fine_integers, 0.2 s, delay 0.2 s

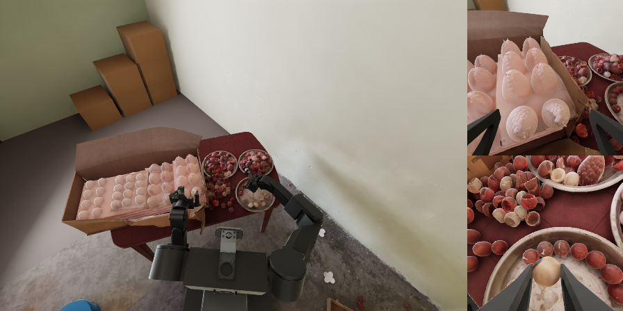R 541 -75 94, 28 58 -77, 85 -52 -9, 31. L 364 247 284, 93 2 -36, 3 -100 1, 99. Camera -110 -20 1204, 63 4 -78, 7 -100 1
54094,-7496,9426,-23139,-12492,-7665,3085,36428,24732,28371,-25844,-389,-17716,9914

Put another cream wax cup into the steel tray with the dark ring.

53346,-13113,8184,-24156,-11721,-6975,2614,36428,24732,28371,-25844,-389,-17716,9913
